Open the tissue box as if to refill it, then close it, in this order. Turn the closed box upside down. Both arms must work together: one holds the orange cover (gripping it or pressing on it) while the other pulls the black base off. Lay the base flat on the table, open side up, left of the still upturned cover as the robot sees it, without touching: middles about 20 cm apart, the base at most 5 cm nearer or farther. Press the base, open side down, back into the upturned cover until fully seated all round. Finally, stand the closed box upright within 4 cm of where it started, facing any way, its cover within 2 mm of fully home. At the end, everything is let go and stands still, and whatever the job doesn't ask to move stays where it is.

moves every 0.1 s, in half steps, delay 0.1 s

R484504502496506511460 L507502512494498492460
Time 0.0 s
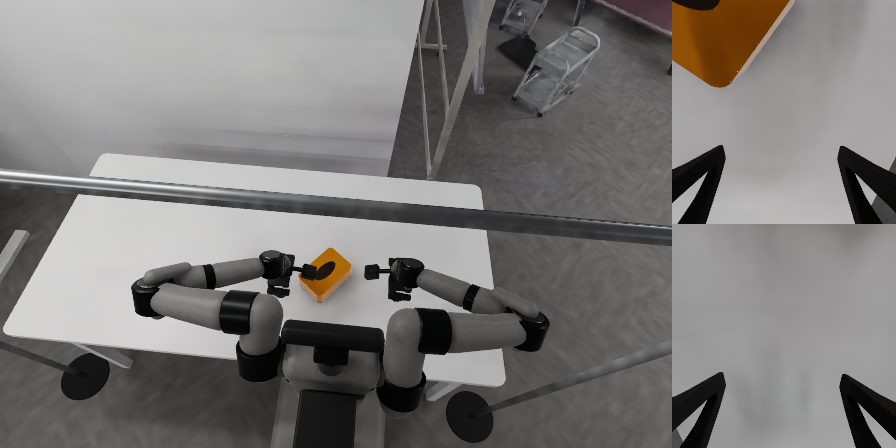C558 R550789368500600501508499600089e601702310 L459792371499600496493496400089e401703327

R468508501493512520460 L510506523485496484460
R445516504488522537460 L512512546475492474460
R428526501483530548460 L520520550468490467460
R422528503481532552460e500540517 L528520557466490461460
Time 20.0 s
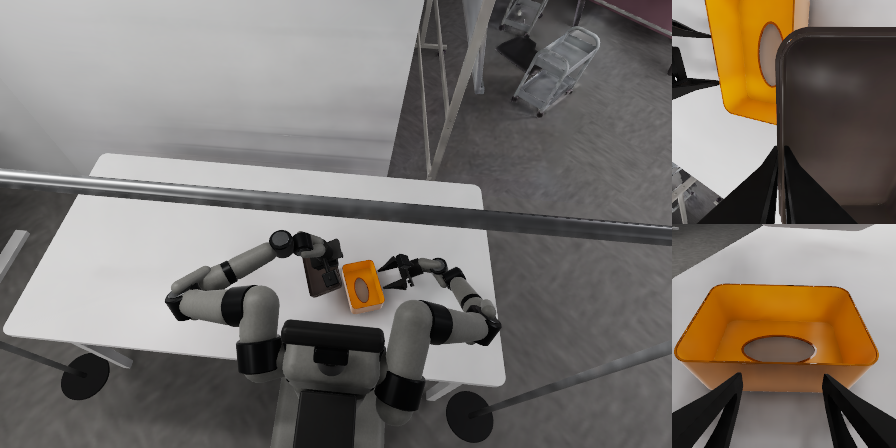C558 R541808383409537480478499598062e592739323 L500787387533594507409534478004e407735336

L450590500492504546496
R497496502 L468582497492504533496
L487562500496502518496e523504518
L499550498499502508496e516496515
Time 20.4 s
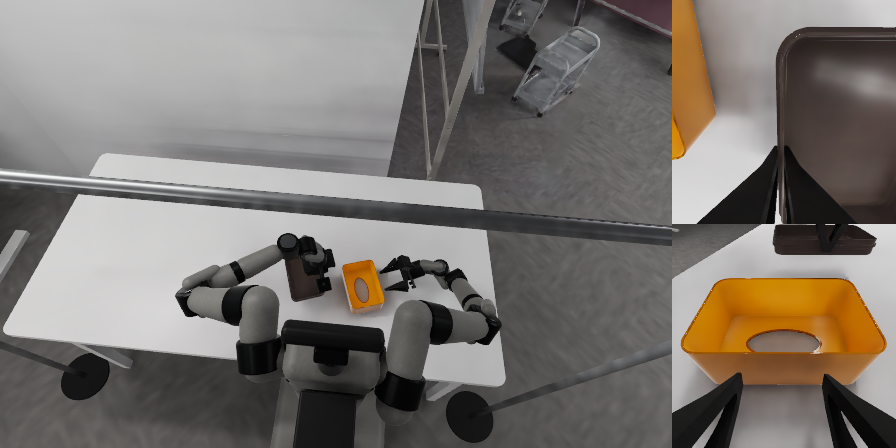C558 R543809382409538480479501598062e592738323 L488806387502600499403502477004e412737339

L510518503
L513494510
L514490505
L512490503
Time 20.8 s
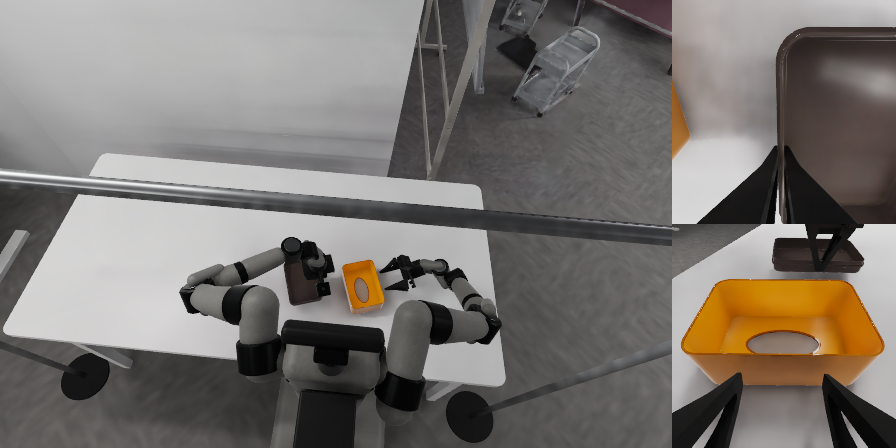C558 R542808382410538480479501598062e592738323 L487812386498600498403498477004e414737340

L512490503
L510492503
L508494501
L506496501
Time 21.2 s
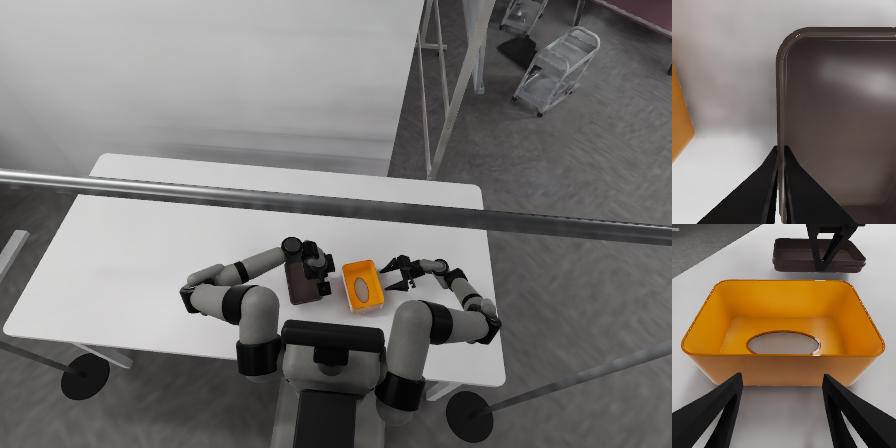C558 R542808382409537480479501598062e592738323 L487812386499600499403499478004e414737340

hold
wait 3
L500508500
L499518498
L498526497
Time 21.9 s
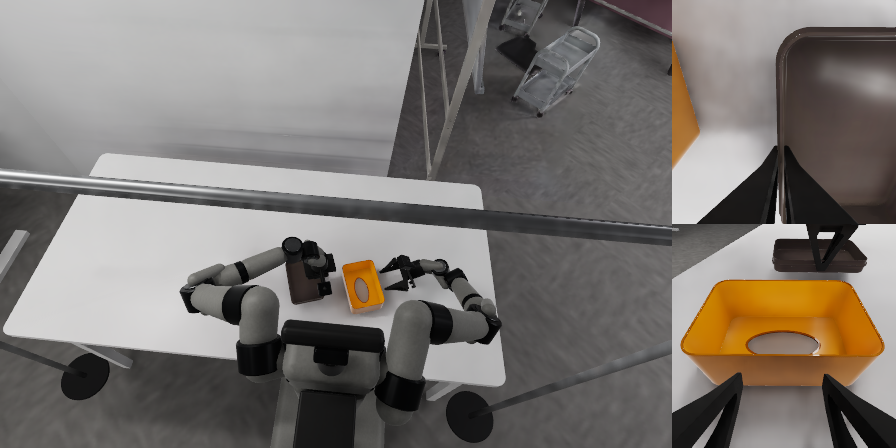C558 R542808382409537480479501598062e592738323 L488811387500600500402500478004e414737340

L494532495500498500496
L491530494
L491528492e501496502
L490524493e502494503
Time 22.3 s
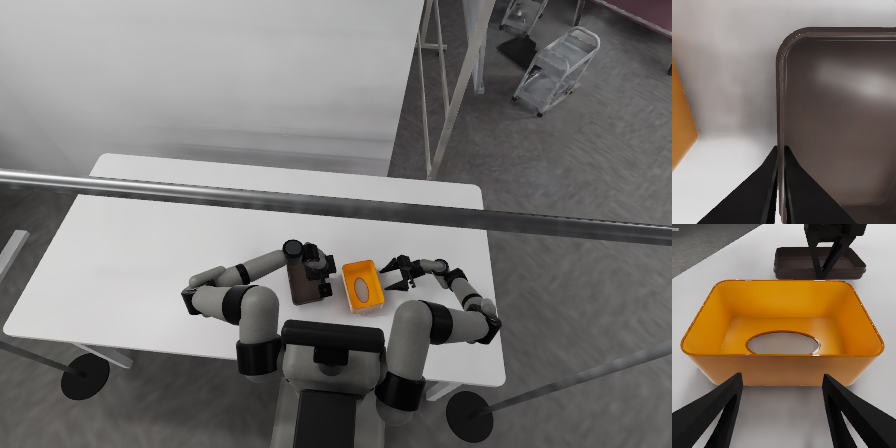C558 R542808382409537480479501598062e592738323 L489815387502600502402502478004e414739340

L489520496
L494510502501500502516
L493508500500500503516
L493508498498498501514
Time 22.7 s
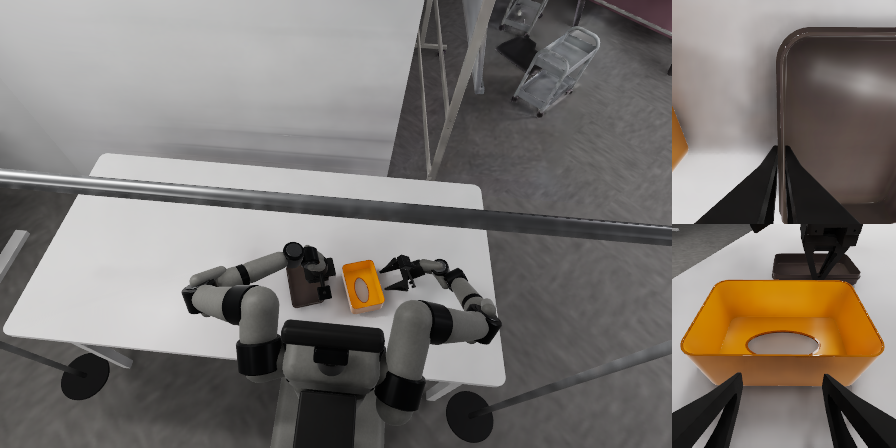C558 R542808382409537480479501598062e592738323 L488817386501600502402501478011e414738340

L493508498
L493508498
L493508498
L493506498
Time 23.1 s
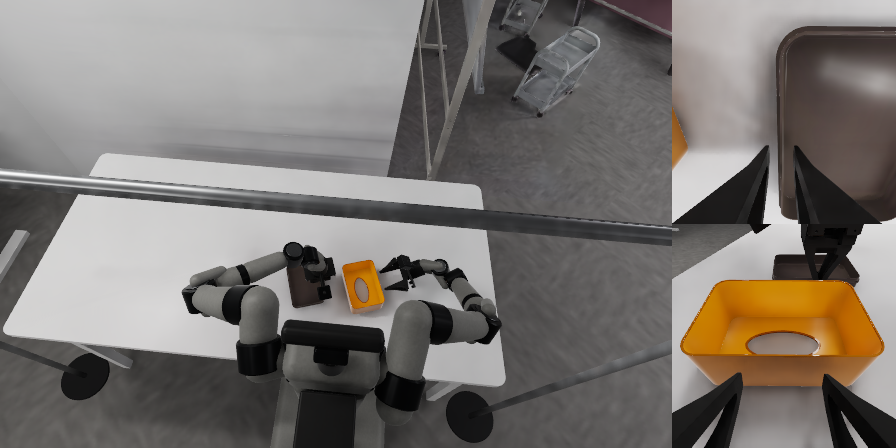C558 R542808382409537480479501598062e592738323 L488817386501600502402501478019e414738340

L496500498
L499496498
L500484497
L500474497
L502470499
